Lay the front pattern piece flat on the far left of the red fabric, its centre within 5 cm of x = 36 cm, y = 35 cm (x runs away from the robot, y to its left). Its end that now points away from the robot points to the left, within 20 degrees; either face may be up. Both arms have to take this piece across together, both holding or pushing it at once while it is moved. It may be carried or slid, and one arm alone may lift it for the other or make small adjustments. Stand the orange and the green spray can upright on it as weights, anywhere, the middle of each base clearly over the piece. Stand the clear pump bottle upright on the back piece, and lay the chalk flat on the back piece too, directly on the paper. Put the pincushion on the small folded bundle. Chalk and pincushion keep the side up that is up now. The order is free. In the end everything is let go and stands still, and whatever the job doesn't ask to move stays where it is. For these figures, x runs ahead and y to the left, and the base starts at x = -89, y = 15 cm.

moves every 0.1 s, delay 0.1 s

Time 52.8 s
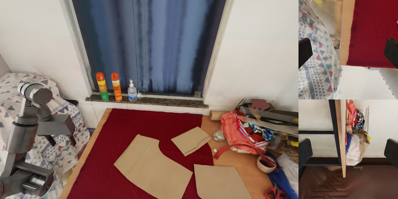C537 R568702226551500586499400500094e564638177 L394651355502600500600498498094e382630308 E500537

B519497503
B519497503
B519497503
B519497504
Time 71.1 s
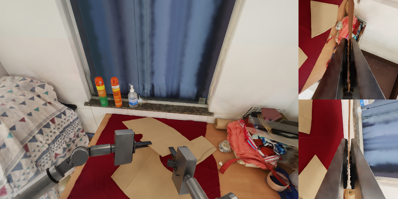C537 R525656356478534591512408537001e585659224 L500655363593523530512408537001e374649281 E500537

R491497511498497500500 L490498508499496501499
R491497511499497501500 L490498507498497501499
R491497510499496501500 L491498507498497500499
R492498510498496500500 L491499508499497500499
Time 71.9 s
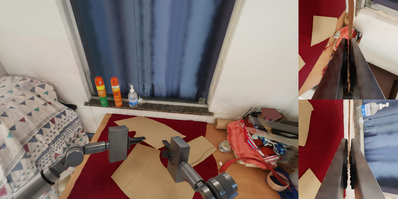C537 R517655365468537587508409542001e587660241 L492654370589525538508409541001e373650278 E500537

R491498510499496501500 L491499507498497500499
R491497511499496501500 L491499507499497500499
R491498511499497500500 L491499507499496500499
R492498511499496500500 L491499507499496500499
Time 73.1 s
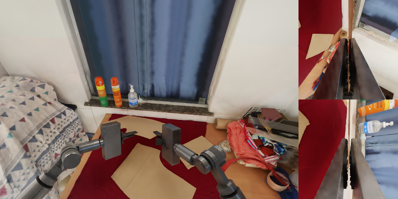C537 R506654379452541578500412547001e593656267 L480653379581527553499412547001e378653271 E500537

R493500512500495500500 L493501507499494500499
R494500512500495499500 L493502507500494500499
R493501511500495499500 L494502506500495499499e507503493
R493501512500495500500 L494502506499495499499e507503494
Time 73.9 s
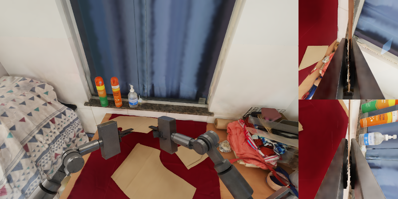C537 R500655390441543568491412547001e599649284 L474654385571527565491412547001e387657264 E500537

R496502512501494500500e513488521 L497504506500494499499
R496503513500494499500 L497503507500493499499
R496504513500494499500 L497504507500493499499
R496502513500494500500 L497504506500494499499
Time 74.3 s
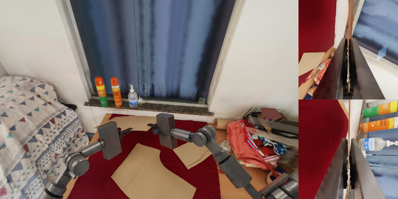C537 R497656396435543562485412545001e603644293 L472656389564526572485412545001e398659259 E500537

R497504512500494500500 L499505506500494499499
R498505513501494500500 L501506507501494499499
R498504513501494500500 L501506507501493499499e517500492
R498505512501494499500 L501506506501493499499e516500492
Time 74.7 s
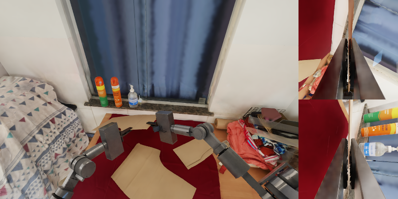C537 R496659401429543556480412542001e605639300 L472659392557525578480412542001e407659255 E500537

R498505512501493499500 L500506506501494500499
R500507511501494500514 L502508506501494500514
R502508510501494500506 L504510505501494501505
R502508509501494499500 L505510504500495501500
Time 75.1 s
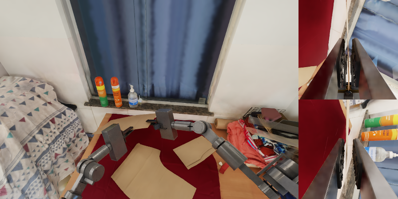C537 R496661405425543550475411539008e605635304 L473662394551523583477411539007e415658252 E500537

R502509509501495499500 L505509505500495501500e517497496
R501509510501494499500 L505510505501494502500e516497496
R501509509501494499500 L505509505501495502500
R502509504501497499500e490499501 L505510501499498503505
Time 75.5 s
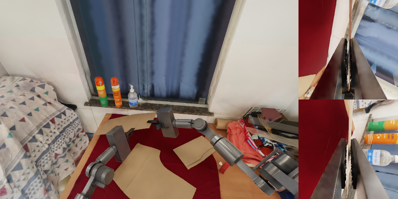C537 R497666409421544543469411534004e602633307 L476666396542524587475410536003e424657250 E500537

R504511500500499497500e494502498 L505511499497500505505
R505513498500498496500 L505513498496501506500
R505513499500498497500 L505512498496501506500e493501506
R504513499500499497500 L505512498497501506500e488503508
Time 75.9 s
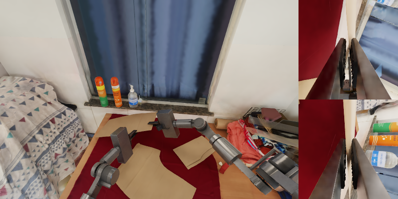C537 R499671409422547542465412533005e599633308 L478671395540531586481411541005e428656250 E500537

R504513498500499496505 L503512499497501507500
R504514498500499496500 L503512499497501507500
R503513499500499497500 L504512499497501507500
R503513499500498497500 L504513498496501506500e487502512
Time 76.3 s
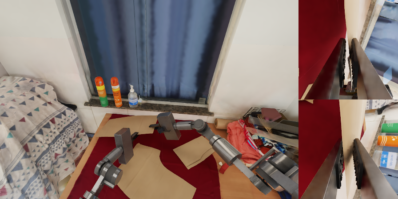C537 R501678409424552540460415533011e599632308 L480676395538539584492411545006e425656254 E500537

R504513499500498496500 L504513498496501506500e481503514
R503513499500499496500 L502513499497502507508
R502513499500499496500 L501514499497501507507
R502513499500499497500 L502513499497501506500
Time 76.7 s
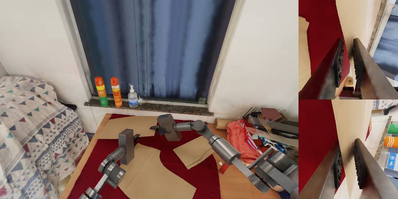C537 R502682408426555539455417532013e598632309 L481683394535547581501413550014e422656258 E500537

R502514499500499497500 L503513499496501506500e484500518
R502514499500498496514 L503513499496501506500e480500521
R501513499500498496500 L501512500497502507505
R501513499500499497496 L501513500497501507505
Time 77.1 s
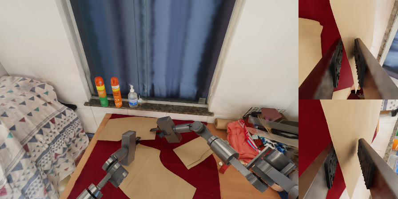C537 R503688408428559537450419531025e596631309 L482688394533554578509417555016e418656264 E500537

R501513499500499497491 L502512501497501506500e491497518
R501514499500499496500 L503512500496501506500e486496522
R501513499500499496500 L502511500497501506500
R500510499500498497500 L501509501498501505500
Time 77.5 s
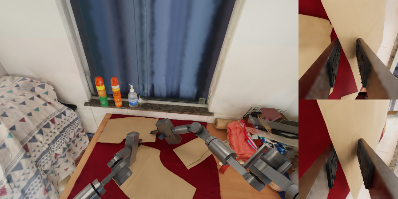C537 R503694408431562537446422531021e594631310 L484693394529561574517421559019e416655270 E500537

R500509500 L501508500498501504500e492496515
R505503497500500499514 L498502495499500502517e485499510
R509496494500500499513 L495497491500500501516
R512497494 L495498488
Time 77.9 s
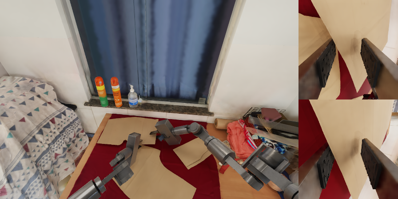C537 R504696407432564536443423530034e593631310 L484696392526564572521423560034e413654274 E500537

R514501494 L495500486
R513501494 L495501486e485503496
R513501494 L495501487e483502498
R512501494 L495500488
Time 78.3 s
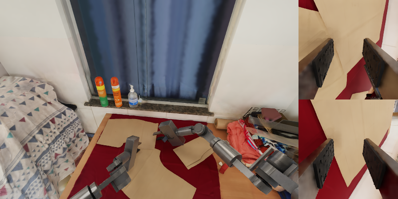C537 R510695405432564536443423529036e601633308 L482696386526564572521423561036e409656270 E500537

R518480491 L493481481
R526461487 L491461474
R518460493 L495459484500500499540
R507465500 L499465496500500500540
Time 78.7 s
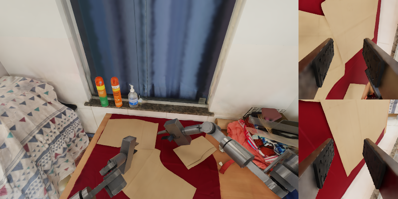C537 R517686400432565535443424530036e612633306 L479685379526564572521423560045e406657267 E500537

R501481501 L500482500500500500539
R501495500 L499496500500500500518
L500500500500500500505
hold
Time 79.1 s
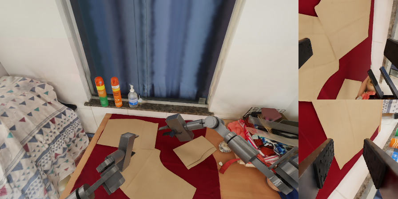C537 R518678400432564536443423529036e616631307 L478678378526564573521423560094e406656269 E500537

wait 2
Re499501499
R502501498498501500500e498502499
R503502495495503500500e498503498
R506502495493506499500e496504497
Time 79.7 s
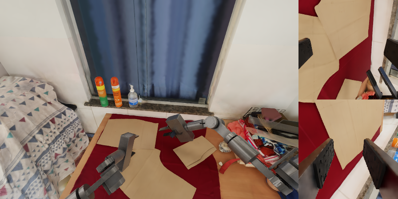C537 R519679399433566535443425534036e616632306 L478678378526564573521423560094e406656269 E500537

R510503494491508498500e495505495
R514504493490509498500e494506494
R520505494489512497500e493507493
R526507495487515496500e492507493
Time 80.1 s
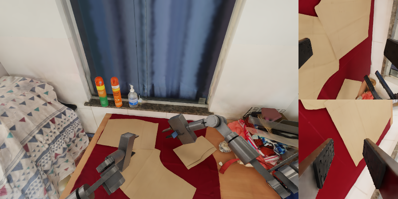C537 R524680397439572533447432550036e614634305 L478678378526564573521423560094e406656269 E500537

R532507495486518496500e491507493
R539508495485522496500e492508491
R546509494484525495500e492508491
R553510493484528495500e492507491
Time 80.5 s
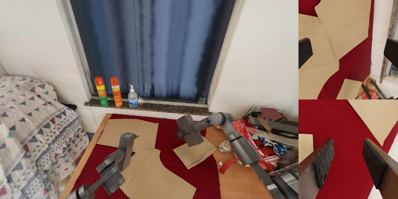C537 R543684394457584532467453582036e610637301 L478678378526564573521423560094e406656269 E500537

R558510489484530495500e493508490
R562510485484532495500e493508490
R562510481484534495500e493507490
R563510476485535495500e494507490
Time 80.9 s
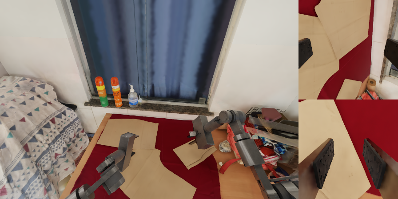C537 R565688389475593527505473596036e607640297 L478678378526564573521423560094e406656269 E500537

R560508471486535495500e495507490
R556508468486534496500e495505491
R550507466487532497500e495504493
R543506467488529496500e496504493
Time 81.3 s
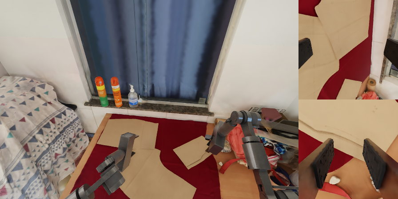C537 R590691376492599515553491584036e605642293 L478678378526564573521423560094e406656269 E500537

R535504469490525497500e497503495
R527502473492521498500e498503495
R518502480494515498500e498502497
R510501489496508499500e499501499
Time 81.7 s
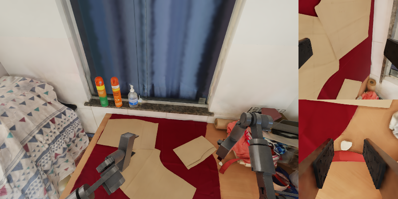C537 R604693364499600503579499561036e604644291 L478678378526564573521423560094e406656269 E500537

R503501496499503500500e500500500
hold
hold
hold
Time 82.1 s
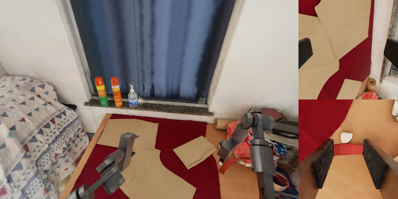C537 R606693362500600501582500557036e604644290 L478678378526564573521423560094e406656269 E500537

hold
R499510500e499501498
R497529501e496505492
R495533500e495505491
R497516499e498502496
R499503499
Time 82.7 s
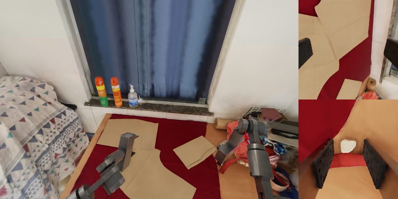C537 R604703362500600501582500557036e603646288 L478678378526564573521423560094e406656269 E500537

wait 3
R500501500
R500502500
R500502500
R500502500
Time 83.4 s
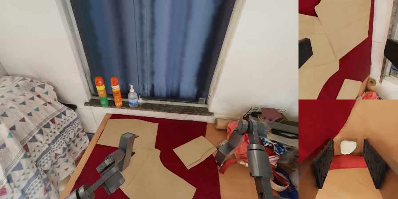C537 R604703362500600501582500557036e602646287 L478678378526564573521423560094e406656269 E500537

R500503500
R500503500
R500502500
R500502500
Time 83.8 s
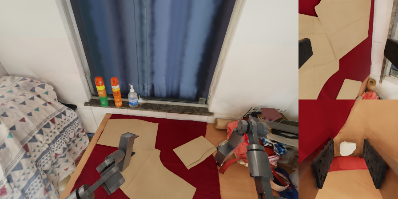C537 R605704362500600501582500557036e602646287 L478678378526564573521423560094e406656269 E500537

R500502500
R500503500
R500503500
R500502500
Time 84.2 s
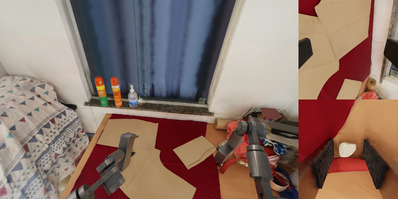C537 R605705362500600501582500557036e602646287 L478678378526564573521423560094e406656269 E500537

R500502500
R500500500
R500500500
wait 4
R500500500500500500495
R500499500500500500495
R500500500500500500491
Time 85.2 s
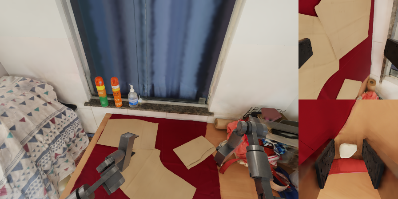C537 R604706362499600501582500557033e602646287 L478678378526564573521423560094e406656269 E500537

R500500500500500500491
R500500500500500500491
R500500500500500500491
R500500501500500500491
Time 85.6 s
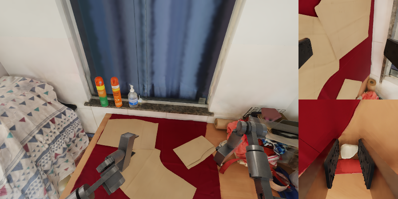C537 R604706362499600501582500557022e602646287 L478678378526564573521423560094e406656269 E500537

R501500500500500500491
R501499500500500500491
R500500501500500500495
R500500500500500500495
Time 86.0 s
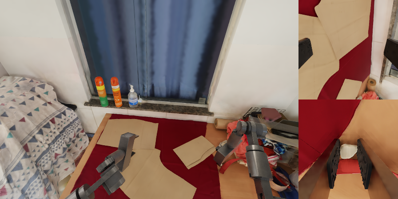C537 R604706362499600501582501557020e602646287 L478678378526564573521423560094e406656269 E500537

R500476500500500500495
R500453500500500500506
R501469501
R500493501
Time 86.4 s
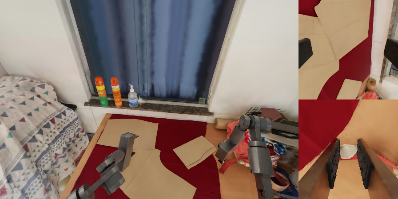C537 R604695362499600501582500557020e603645290 L478678378526564573521423560094e406656269 E500537

hold
hold
R491501497e496502497
R467506488500497499500e486507490
R436510475499493498500e474512482
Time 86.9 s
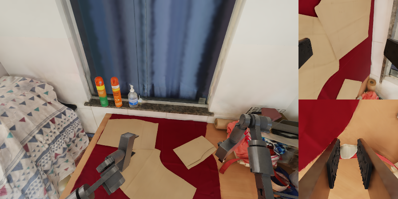C537 R601695361500600501582500557020e601645289 L478678378526564573521423560094e406656269 E500537

R411512462498490498500e465514476
R399509451499488499500e460514471
R397505443500487501500e460512468
R407501442500488502500e465509469
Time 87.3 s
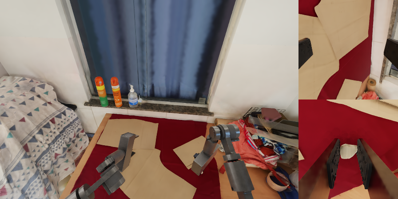C537 R558699341502600500571498570020e586651278 L478678378526564573521423560094e406656269 E500537

R426497450500491502500e471505476
R456497468501494501500e483503485
R483498487e494501493
R497499497
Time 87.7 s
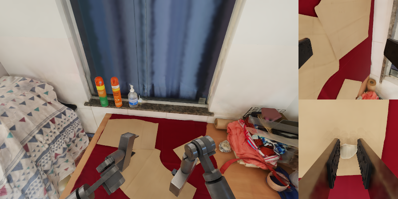C537 R536698326500600501564499577020e576653270 L478678378526564573521423560094e406656269 E500537

hold
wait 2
R500505500
R500510500
R500511500
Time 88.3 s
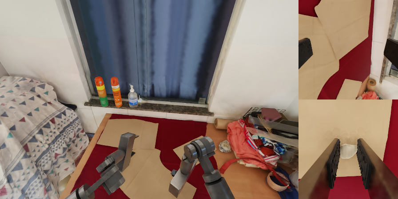C537 R536699327500600501564499577020e576653269 L478678378526564573521423560094e406656269 E500537

R500509500
R500508500
R500507500
R500504500499500500519
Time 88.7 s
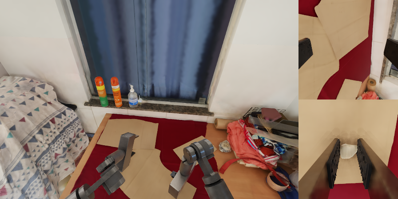C537 R536703327500600501564499577020e577654268 L478678378526564573521423560094e406656269 E500537

R500501500499500500519e505500503
R500500500500500500505e505500502
hold
hold
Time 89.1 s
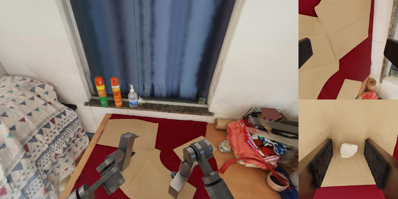C537 R536704327500600500564500576039e578654269 L478678378526564573521423560094e406656269 E500537

hold
R500485500500500500540
R500470500500500500540
R500480501500500501536
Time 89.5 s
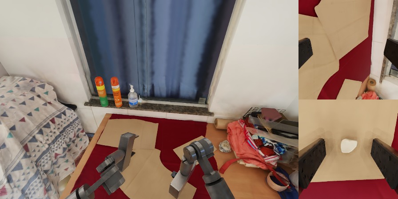C537 R537698326501600500564500577079e578653270 L478678378526564573521423560094e406656269 E500537

R500495500500500501516
hold
hold
hold
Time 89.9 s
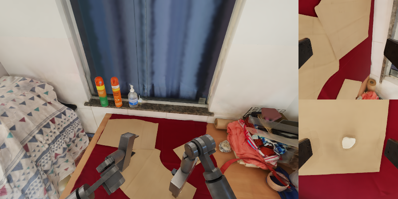C537 R536697327499600500564500577094e577652272 L478678378526564573521423560094e406656269 E500537

R503499506501503499500e500499501
R510498521503511499500e499497505
R520496539505521500500e499495511
R532493554507530500500e498492516
R544490564508537499500e498489521
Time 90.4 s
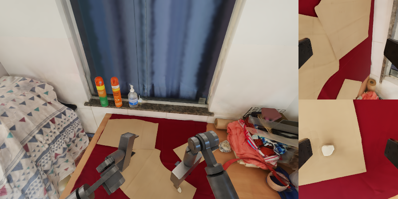C537 R543695338501600505581496559094e577651275 L478678378526564573521423560094e406656269 E500537

R555489567509542499500e498487524
R564489566510546500500e498486525
R571489560509547500500e498483527
R573491550508546500500e499482527
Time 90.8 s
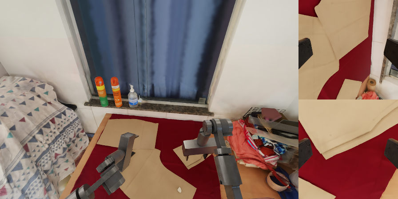C537 R569691366509598516600492495094e576645285 L478678378526564573521423560094e406656269 E500537

R571493542508544501500e500482526
R567496532507540501500e500481524
R559498522505536500500e500482522
R550500515504530500500e501484519
